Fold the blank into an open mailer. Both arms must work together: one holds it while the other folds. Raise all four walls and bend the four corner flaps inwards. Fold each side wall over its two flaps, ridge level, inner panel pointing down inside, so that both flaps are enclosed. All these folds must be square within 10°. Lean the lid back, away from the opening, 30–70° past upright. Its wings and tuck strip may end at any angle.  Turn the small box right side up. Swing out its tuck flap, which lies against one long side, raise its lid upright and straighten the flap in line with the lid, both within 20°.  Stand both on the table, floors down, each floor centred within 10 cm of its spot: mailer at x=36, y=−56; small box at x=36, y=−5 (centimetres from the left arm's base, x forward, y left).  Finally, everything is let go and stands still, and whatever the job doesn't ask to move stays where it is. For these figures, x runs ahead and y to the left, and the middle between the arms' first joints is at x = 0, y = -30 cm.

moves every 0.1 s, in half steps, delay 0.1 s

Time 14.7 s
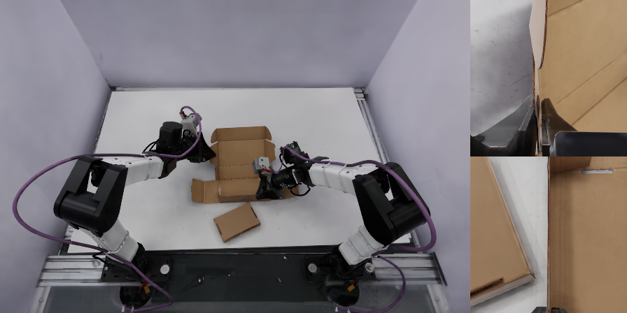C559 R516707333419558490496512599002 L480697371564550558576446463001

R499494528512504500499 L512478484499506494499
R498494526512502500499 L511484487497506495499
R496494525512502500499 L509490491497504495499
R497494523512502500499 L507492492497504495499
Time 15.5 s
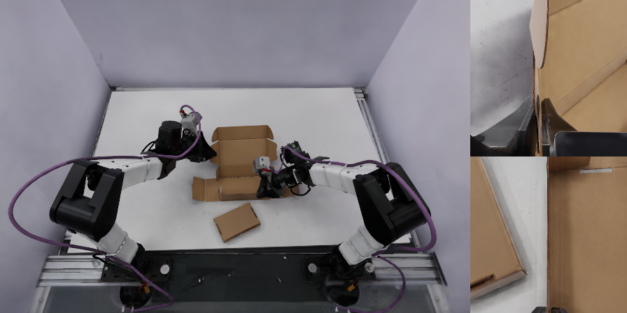C559 R517707335419559492497510599002 L481694370566549558574446461001

R494492515508500502499 L504502495
R494492515508500502499 L504502495
R494492515508500502499 L504502495
R494492515508500502499 L503498489
R494492515508500502499 L503496485
R494492515506500503499 L502494478
R493492513506500503499 L501496477
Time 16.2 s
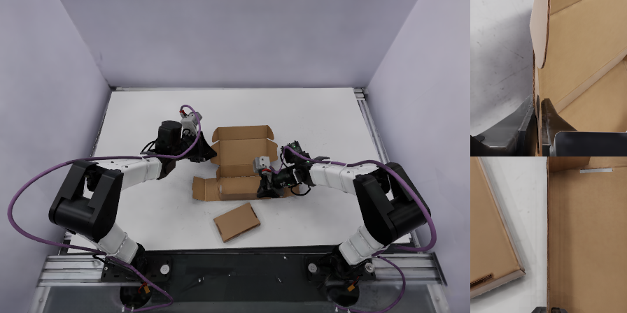C559 R517707335419559492497509600002 L482693369567548556573445460001

R492492511506500503499 L498500480
R492492511506500503499 L497504483
R492492507 L495506487
R492492502 L493506495502494503499
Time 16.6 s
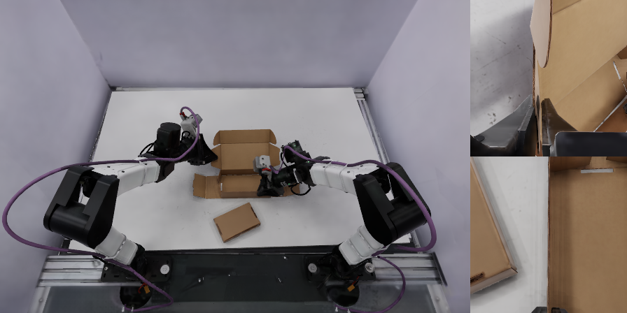C559 R517707337420559495499507600002 L483692364570548553571442460001

R491492500 L491506500503494505499
R491492500 L492506502500494504499
R491492500 L492506502500494504499
R491492500 L492506502500496504499
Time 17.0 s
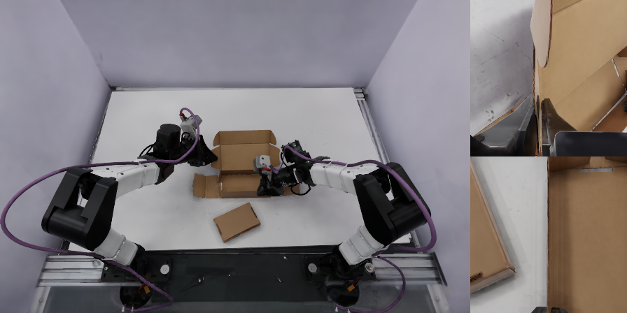C559 R517707337420559495499507600002 L483691364569548554571443460001

R494494501 L492506502500496504499
R495494503 L492506502
R496494505 L492508502
R495494503 L492508502
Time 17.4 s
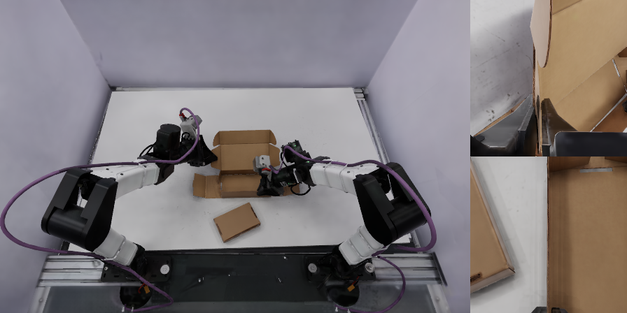C559 R517707337420559495499507600002 L482691364569548555572443460001

R497494502 L495508503
R497494502 L495508503
R497494502 L495506503
R496494500 L497506502
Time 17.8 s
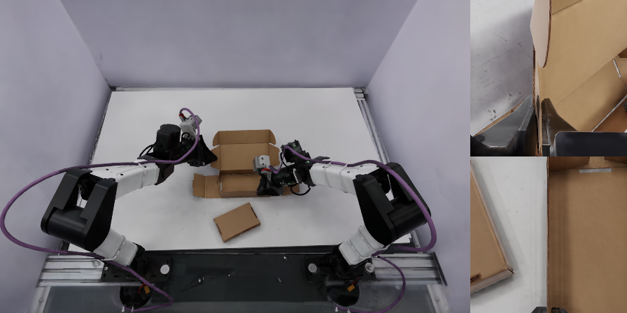C559 R517707337420559495499506600002 L482692364568548555572443460001

R497494499 L497506502
R497496499 L497504502
R498496501 L498504501
R497496499 L498504501
R497496499 L498504501
R497496499 L498504501
R497496499 L498504501
R497496499 L498504501
R497496499 L498504501
R497496499 L498504501
R497496499 L498504501
R497496499
R497496499
R498496501
hold
R498496501 L498504505
R497496499 L498504513
R497496499 L498504513
L499502510
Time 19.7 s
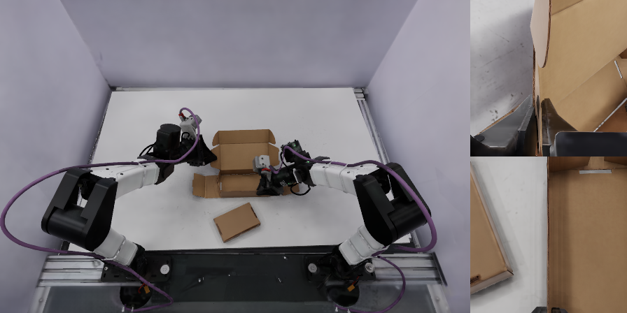C559 R517707337419559496498505600002 L482692365568549555573443461001

L498502505500500500521
L498502505500500500521
L498502505501498502518
R510516481487500493499 L502478520512498498500
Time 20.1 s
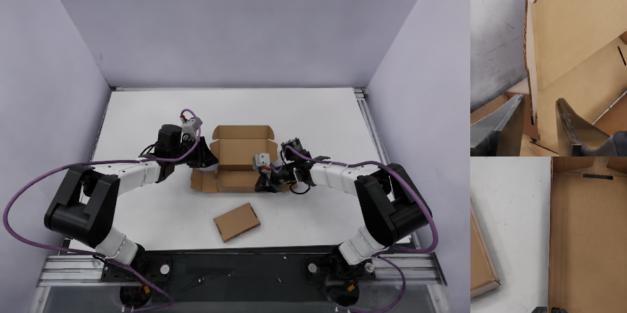C559 R514703341416555499498498600002 L481697362567555550574442466021

R517526472483500489499 L504462528520498496500
R517528470482500487499 L504462528520498496500
R516526471483500489499 L504462528520498496500
R516524475483500491499 L493456516518498495500
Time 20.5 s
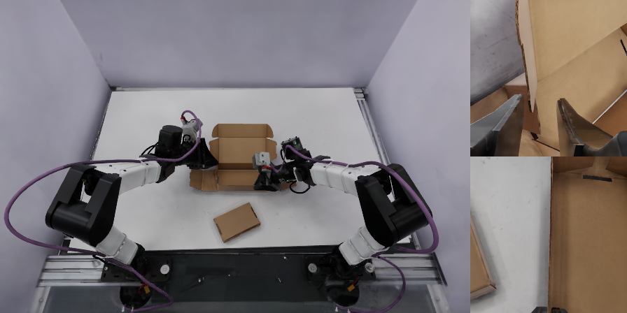C559 R515704340417556498498500600002 L481696363567553551573442464021

R513520482486500492499 L479450503514498497500
R511518487490500494499 L465448490510498497500
R505512493495500496499 L458456478
R502508499 L458486473493488508500
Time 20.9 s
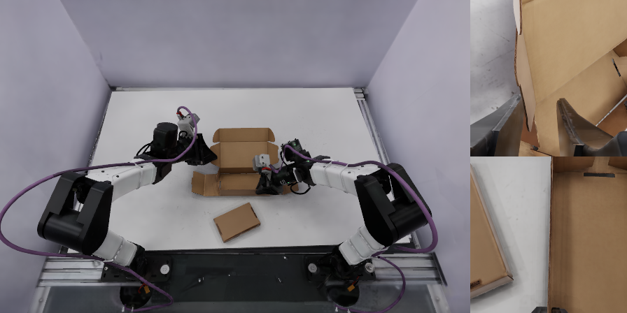C559 R516706337419558494497506600002 L479686364568546557572445459021

L466510471487480518500
L469526474482470526500
L465532478483462530500
L475540472481458531494
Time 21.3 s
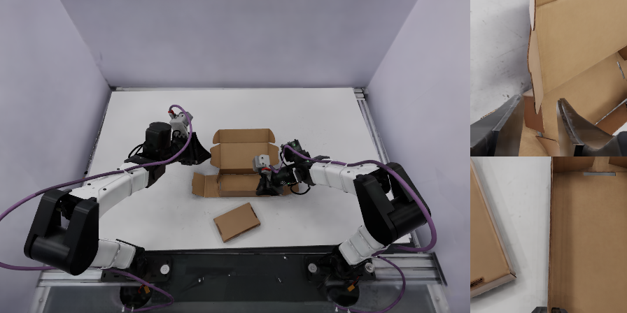C559 R516706337419558494497507600002 L476685362559552562580451466021

L482546471482454533494
L490550466483454530489
L491550468483454528493
L485544474486456524495
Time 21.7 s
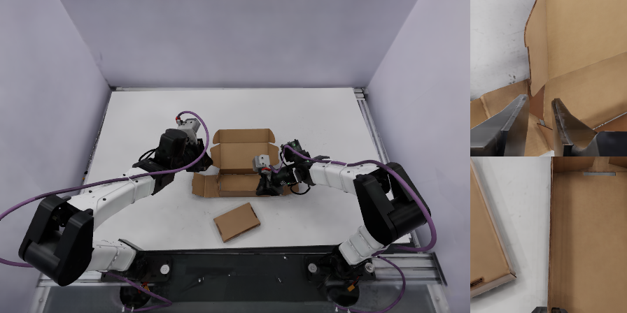C559 R516706337419558494497506600002 L478689357542561567590461479010

L478534485489464517500
L478532489493466516490
L481528490492470514491
L489530488492474514500
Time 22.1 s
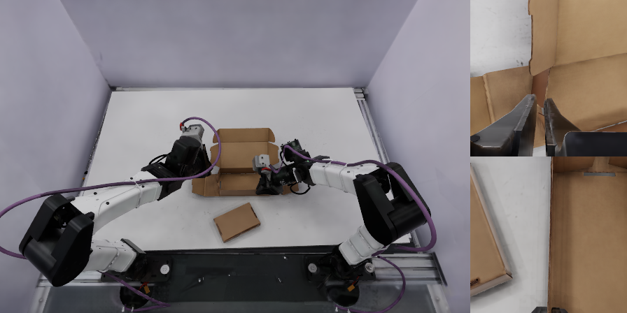C559 R516706338419558495498505600002 L478691355530564570594467490000

L489532485492476514500
L490530490492474514500
L492526490492474514500
L490520494492478511500
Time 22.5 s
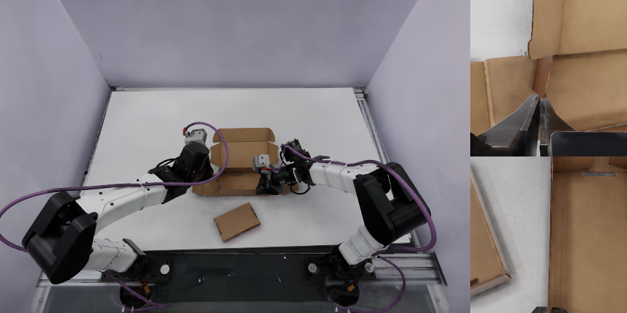C559 R516706338419558495498505600002 L479694352523567570596472496000

R503502496 L487514501495482507500
R503502496 L483510503497484506500
R503502496 L486508503496488505500
R500502496 L488508502496490505500
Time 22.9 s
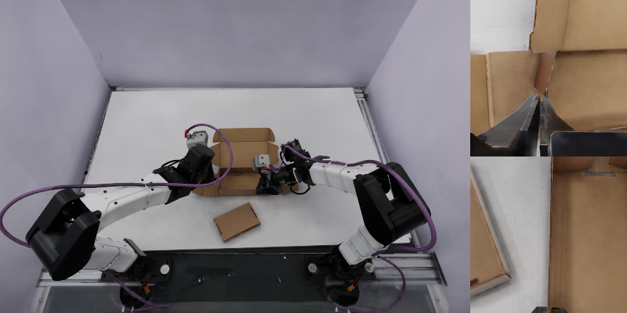C559 R516706338419558495498505600002 L479695352519568571596473500000

R501502497 L489508501496490505500
R501502497 L490508503497492504500
R503500496 L494506501497494504500
R501500497 L496504500
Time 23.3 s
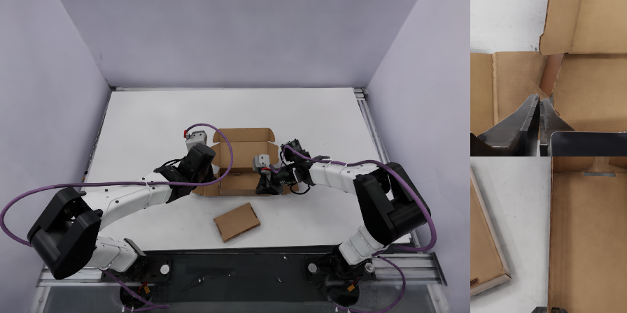C559 R516706338419558495498505600002 L478696352515569570597475504000

R501500497
hold
hold
hold
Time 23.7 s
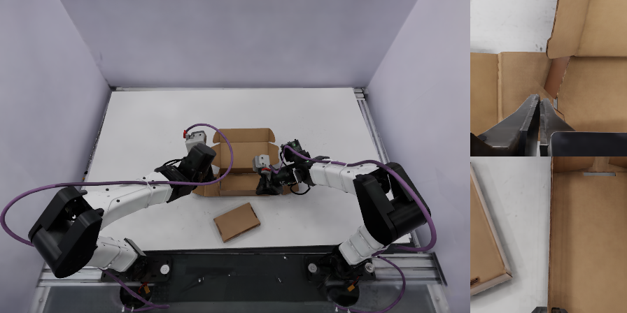C559 R516706337419558495498505600002 L478696352514570570597475505000

L502520503500502496500
L502540508501502493500
L502558512501504490500
L501572511500504488500
L504568511502504487500
L511560512505504488500
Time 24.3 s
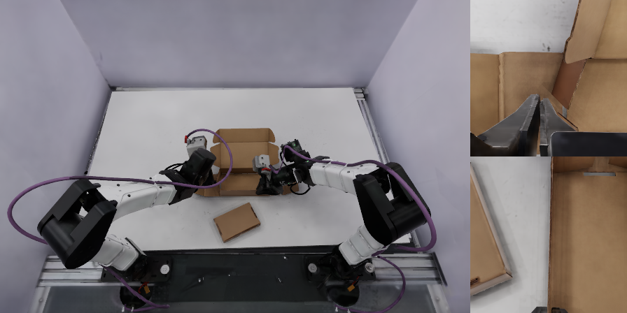C559 R516706337419558495498505600002 L477707352515571569596474506000

L528536509506506490500
L540518510507504492500
L548502508507504492500
L553494509507502492500
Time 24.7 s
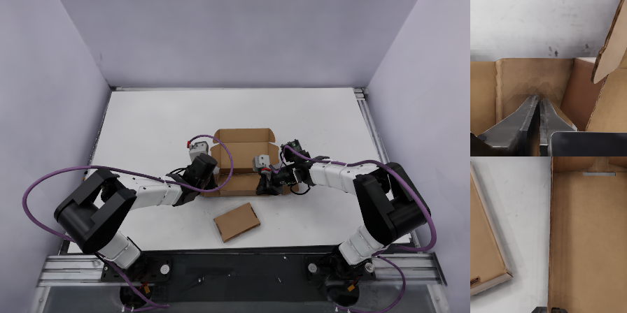C559 R516707337419558495498505600002 L480713353516571568596474505000

L541488512507500492500
L523488512505498493500
L509492509504498495500
L504494507
